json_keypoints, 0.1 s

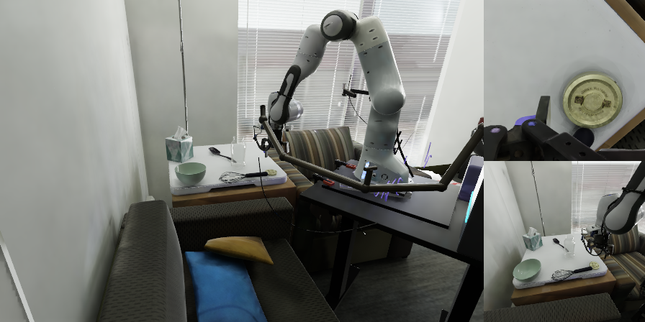R 473 43 74, -1 -1 -100, -99 -16 1, 87. Camera -276 1161 584, 61 -70 -36, -75 -66 1
{"arm": {"points": [474.6, 43.9, 194.2, 526.2, 51.4, 73.6, 420.5, 34.6, 74.8]}}

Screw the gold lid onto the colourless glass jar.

{"arm": {"points": [477.2, 43.0, 194.3, 530.2, 51.4, 74.4, 424.5, 34.5, 74.3]}}
